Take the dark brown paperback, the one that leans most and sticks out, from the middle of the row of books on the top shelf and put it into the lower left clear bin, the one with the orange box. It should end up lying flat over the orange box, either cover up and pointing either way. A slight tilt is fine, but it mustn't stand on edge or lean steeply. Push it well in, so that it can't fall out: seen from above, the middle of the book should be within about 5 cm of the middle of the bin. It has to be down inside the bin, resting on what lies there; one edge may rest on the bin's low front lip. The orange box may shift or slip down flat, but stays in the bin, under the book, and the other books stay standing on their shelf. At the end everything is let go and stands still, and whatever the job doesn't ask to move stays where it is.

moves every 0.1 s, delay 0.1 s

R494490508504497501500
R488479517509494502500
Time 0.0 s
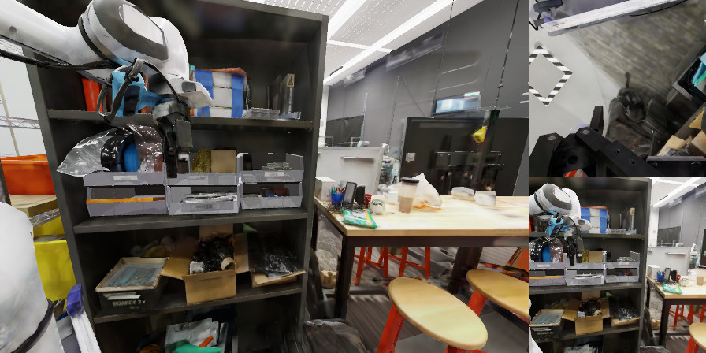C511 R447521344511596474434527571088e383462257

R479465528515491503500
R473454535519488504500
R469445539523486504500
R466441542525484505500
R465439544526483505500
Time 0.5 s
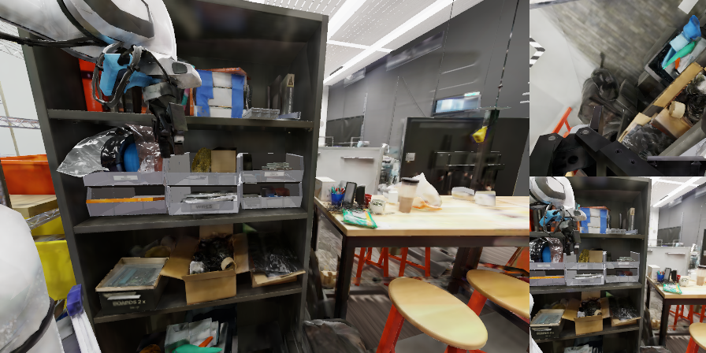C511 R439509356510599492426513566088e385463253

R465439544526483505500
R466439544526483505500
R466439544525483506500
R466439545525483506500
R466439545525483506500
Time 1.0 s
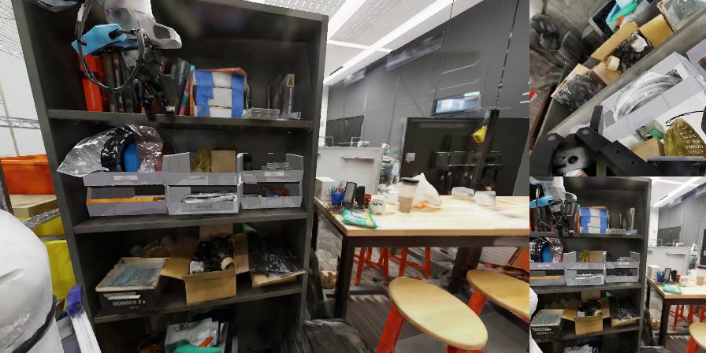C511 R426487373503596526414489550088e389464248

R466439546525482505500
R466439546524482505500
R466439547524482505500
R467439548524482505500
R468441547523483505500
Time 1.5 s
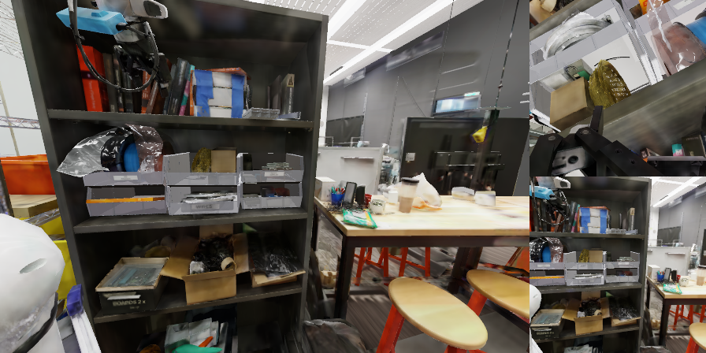C511 R412465389490583555407472525088e394463247

R469442546522483505500
R472447542520484505500
R474451539519486504500
R478457535516487504500
R480461531515489503500
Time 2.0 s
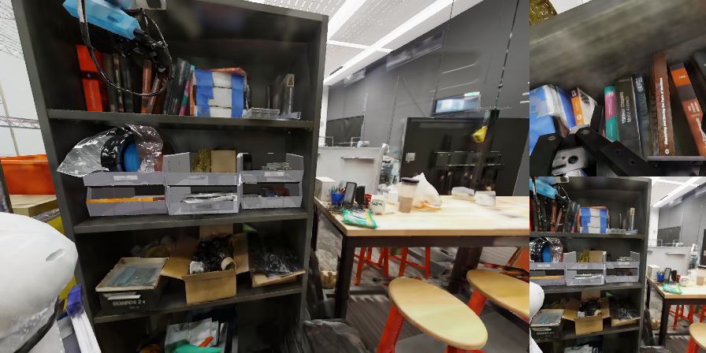C511 R401446404475564572407464499088e401459251

R487472522510492502500
R493482514506495501500
R498490507503496501500
R500492504502497500500
R500493503502498500500
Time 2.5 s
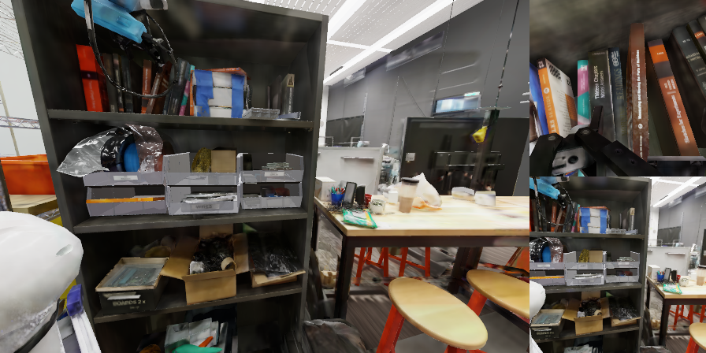C511 R397439410469557576408463490088e405457254

R500494503
R500496502
R500497502
hold
hold
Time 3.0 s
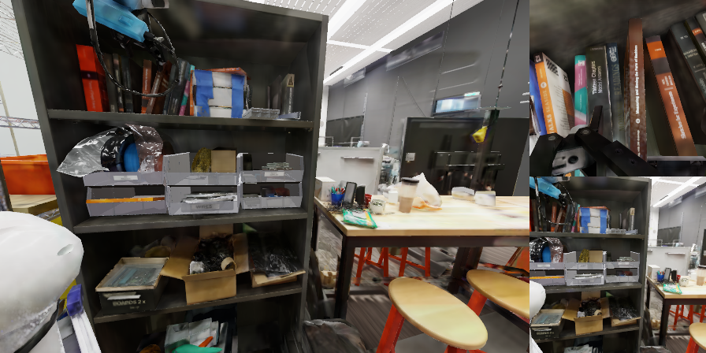C511 R397437410467556576408463488088e405457255

hold
hold
hold
R499502515500500500465
R498503530500500500465
R496505546500500500468
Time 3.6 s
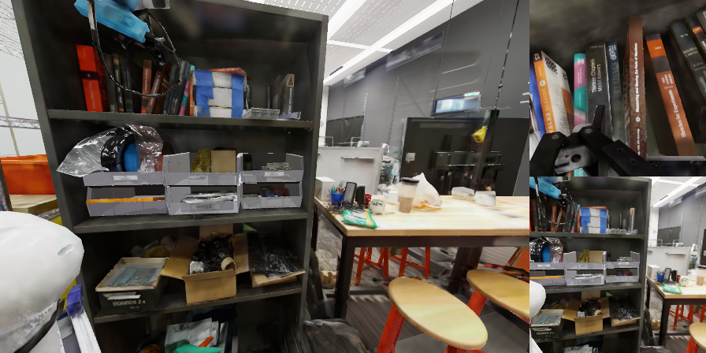C511 R397437411467556576408463488080e406456257

R493506556500500500479
R491505559500500499489
R491503558
R491500550
R493499542
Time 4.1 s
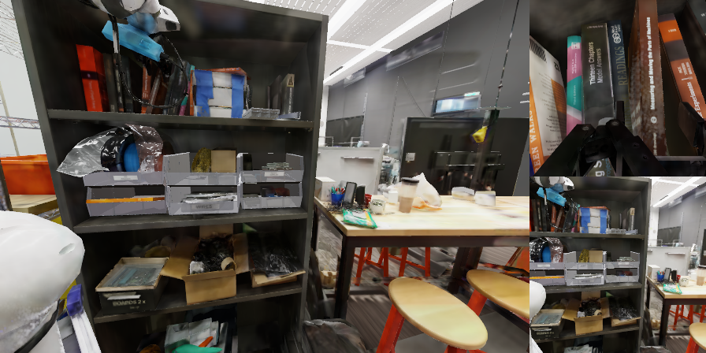C511 R395440430467555576408463488053e407451269

R496497527
R498497515
R500496506
R501497501
R501498499
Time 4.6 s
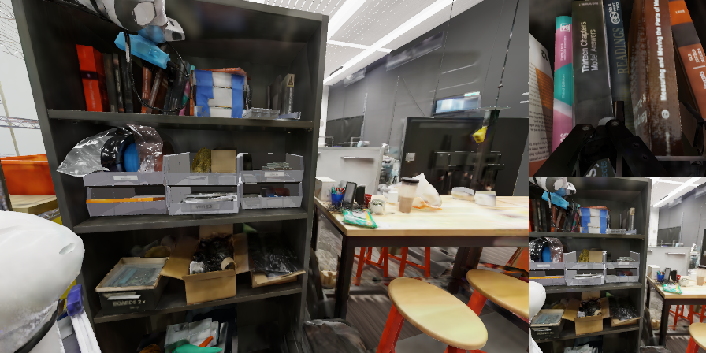C511 R393440439466555576408462487053e408449278

hold
R502501499
R503501499
R503501499
R502501499
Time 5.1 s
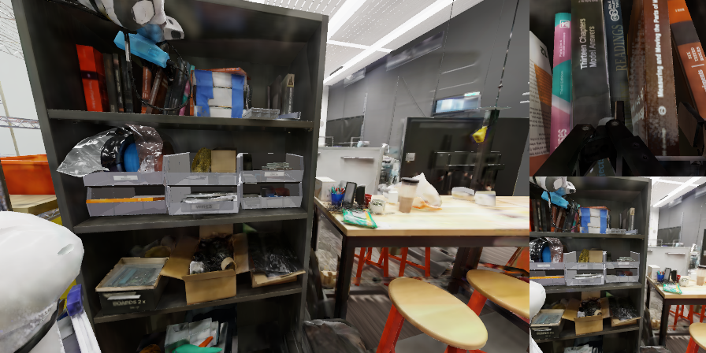C511 R393439439467555577408464487053e408449279

hold
hold
hold
hold
hold
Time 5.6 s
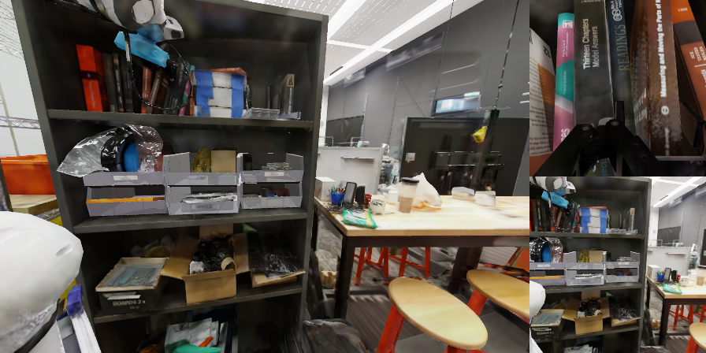C511 R393439439468556577408464488053e408449279

hold
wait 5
R500500499499499500460
R500500499499499500460
R501500500500500500460
R501500500500500501461
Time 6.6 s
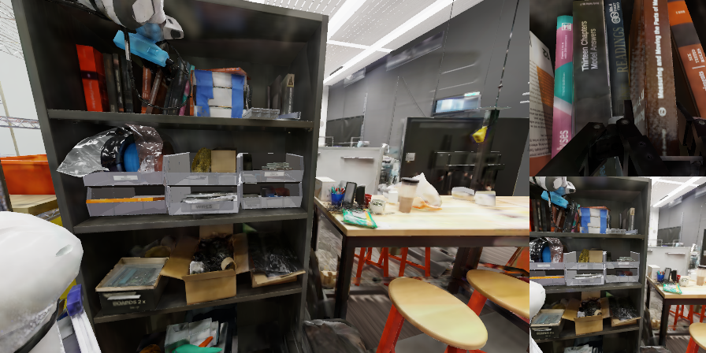C511 R393439438467556576408463487034e408449279

R501500501500500501471
R503501501500500500478
R503501501500500500478
R503501501500500500478
R503501501
R503501501
R503501501
R503501501
R502497492499500500490
R500493484498500499490
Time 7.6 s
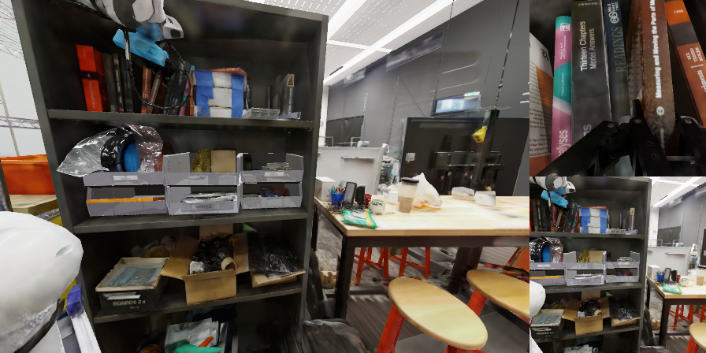C511 R393439438467556576408463488022e408449278

R502491469497500499490
R503489455496500499490
R504485440494500498490
R503482430493501498490
R502477423490502498490
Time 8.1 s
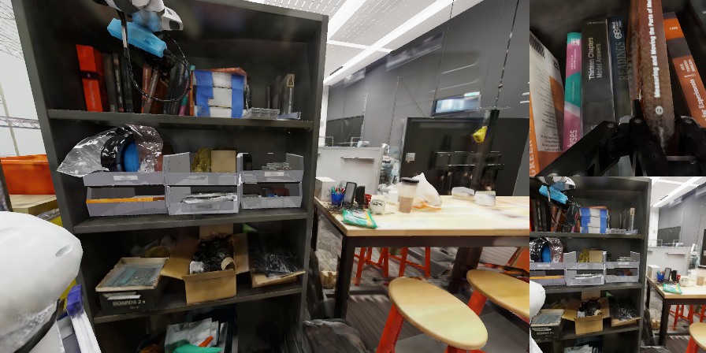C511 R396438429467561572408463489022e407450274

R501473420487502499490
R501472419485503504490
R502472420484503510490
R497475423490508512490
R490477426497512511490
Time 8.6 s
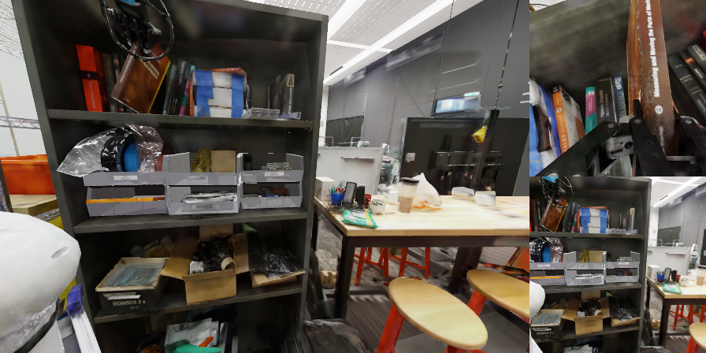C511 R399434398467575558408460499022e406454261

R480479432504518510490
R473484433507522509490
R470490439509525508490
R471494446510527508490
R472496455511529507490
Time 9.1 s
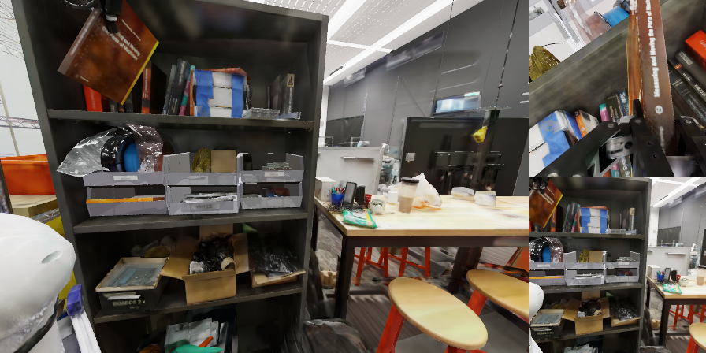C511 R395430371474572564416450521022e397465244

R474495463512529507490
R475498471513530507490
R476500476513530507490
R476506480514529507490
R477511482514529507490
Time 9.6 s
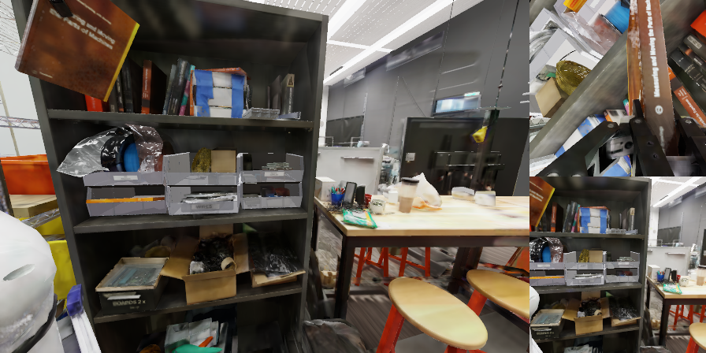C511 R387432358491567573429444543022e382481234

R478517484515529507490
R479521485515529506490
R480524487515529506490
R481526487515529506490
R483531487515529505490e468569501
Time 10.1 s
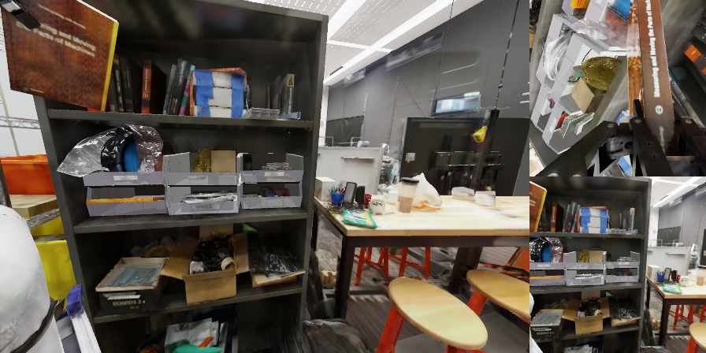C511 R380443350514562578452436560022e367501231

R484535486514529505490e476567500
R485543485513529505490
R488549484512529505490
R490557488513525503490e553535457
R491564491514519503490e580522445
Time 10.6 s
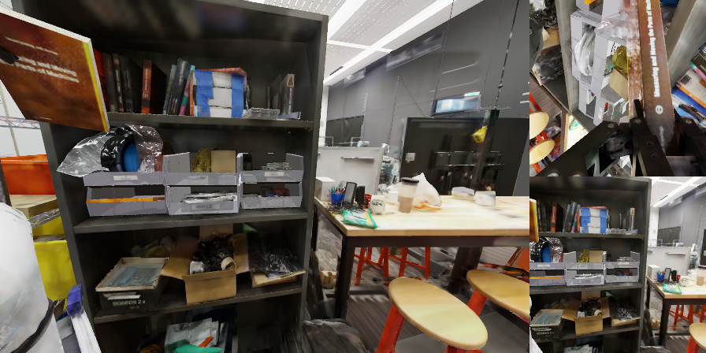C511 R375461345539557572481428567022e362521228

R489567498515508502490
R489564504515500502490
R492558511515497501490e589509465
R496553516515497501490e573508477
R497546520514498500490
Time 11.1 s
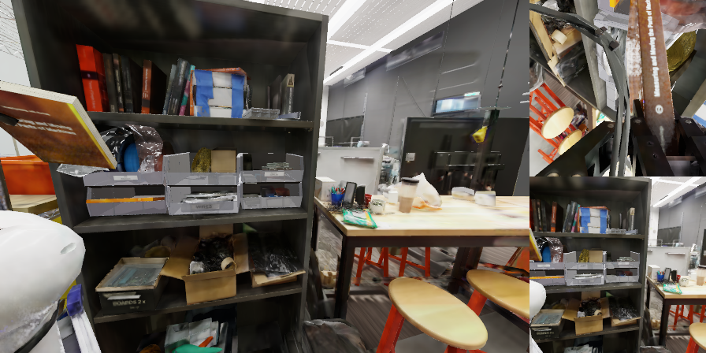C511 R372490343547553571493422563022e389527213

R495542522513497499490
R495536523512498499490e535503495
R494533523512497500490e532498496
R492519517510496500490
R491507512508495500490
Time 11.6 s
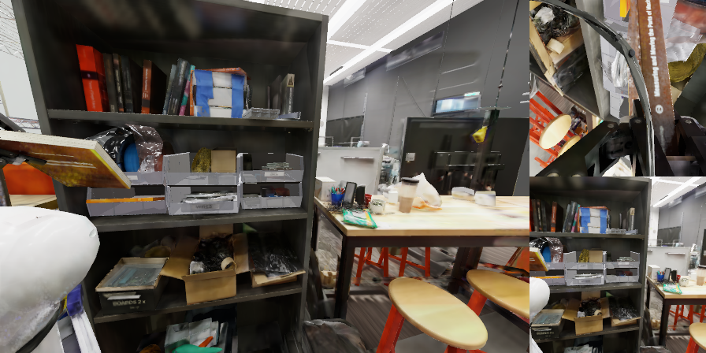C511 R374511349548547574494417556022e404529209

R489495507506495500490
R489489505506496500490
R489487505507497499490
R489487505507497499490
R491489504506497499490
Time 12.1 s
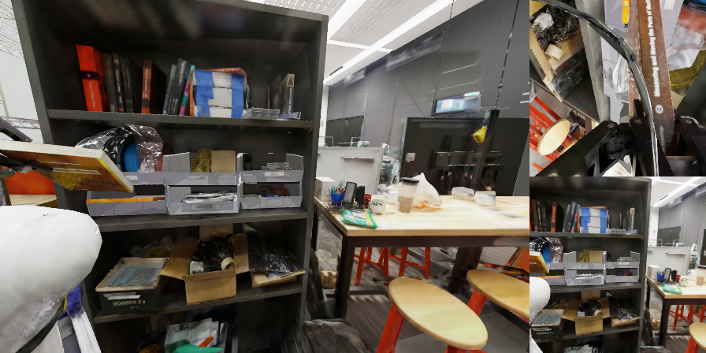C511 R373512350546546576493416554022e407528209

R494493502504498499490
R496496500
R498499499
hold
hold
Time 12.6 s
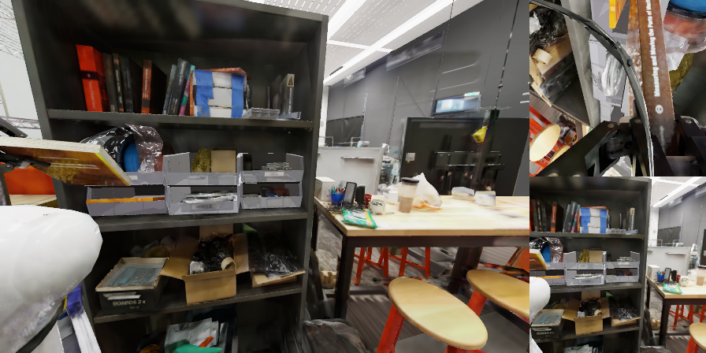C511 R371510351545542579491414551022e408528209

hold
hold
R499509506502501500490
R496518512504502500490
R494527520506503500490e497485501
R493534525506503501490e494478502
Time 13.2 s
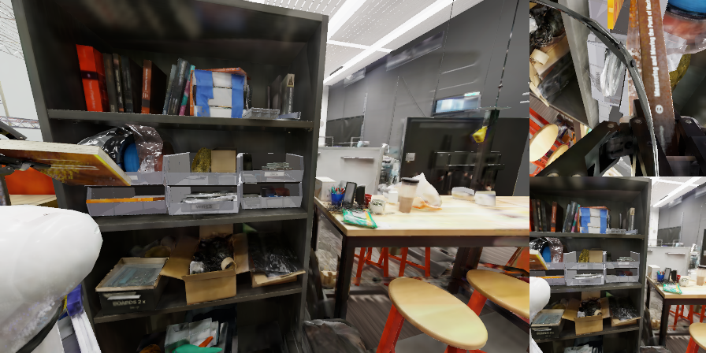C511 R370511352546539580491413548022e407528209

R493537530506503502490
R493538532506503502490
R493537536507504502490e466477507
R494536539507505502490e455484509
R494534542507505502490
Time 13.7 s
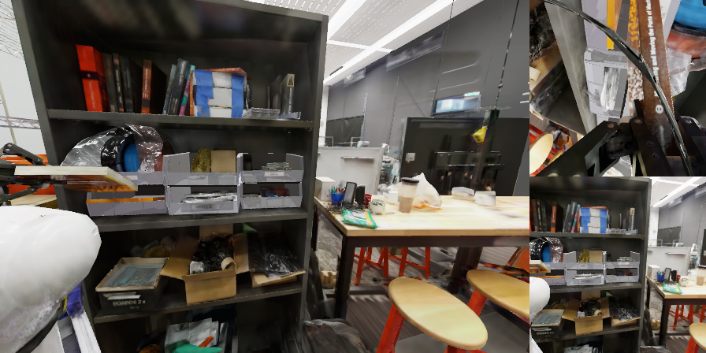C511 R366524362547531583492408539022e401522210

R495532544507506503490
R494529544507506503490
R492527545507506504490e431521524
R492524545506506504490e432527528
R492520545506506503490
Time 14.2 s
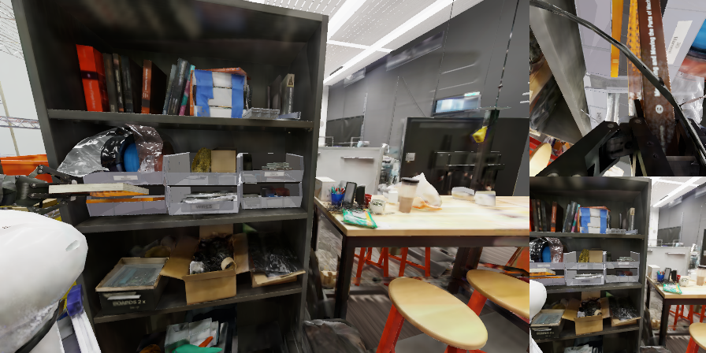C511 R362537377550524583494405531022e382520216

R494514544506506503490
R496509542506505502490
R497508538505504502490e458534530
R498508534505503502490e465536527
R499507528505502501490
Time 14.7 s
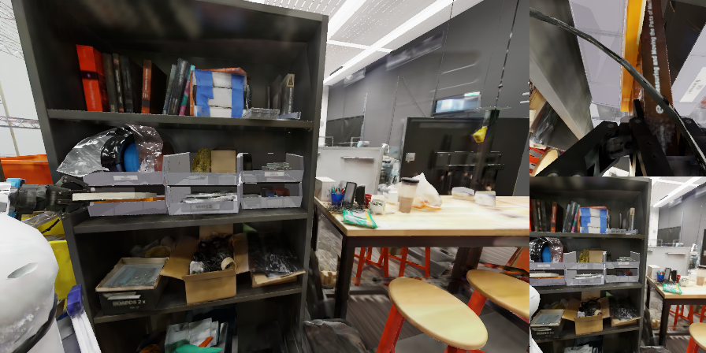C511 R359545392553523582498404528022e362524227

R501505525504502500490
R503502517503502500490
R504500510
R505498505
R505498503
